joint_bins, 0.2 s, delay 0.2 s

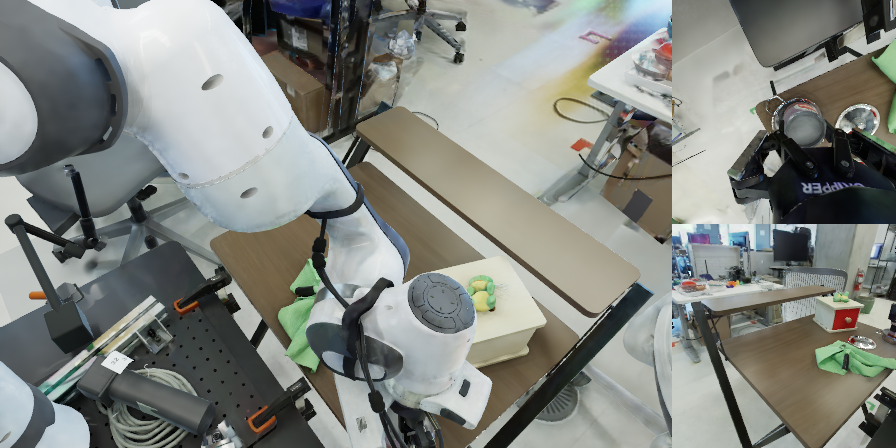R joints -4 30 -22 -130 28 155 -28, 454 -250 55, -1 2 -100, 35 94 1, 65. Camera 224 -409 806, 38 54 -75, 82 -57 0

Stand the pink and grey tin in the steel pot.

128 128 128 128 128 128 128 73
